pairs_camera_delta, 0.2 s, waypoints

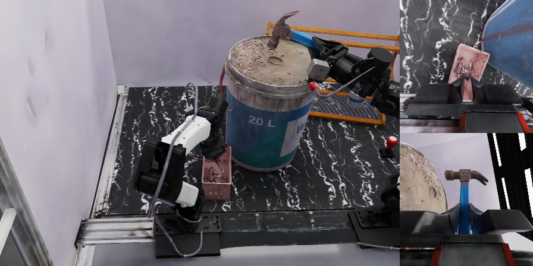R 303 -237 1086, -73 -59 33, 25 -69 -68, 25. L 46 71 1298, 5 27 96, 94 -35 5, 14. Camera 997, 0 -76 -65

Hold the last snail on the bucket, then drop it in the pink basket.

R: position x=-11 y=-21 z=+21 rotation rx=-18.9 ry=-2.1 rz=+2.2 grip=-25 | L: position x=+3 y=+9 z=+16 rotation rx=+1.9 ry=+1.0 rz=-0.8 grip=+18
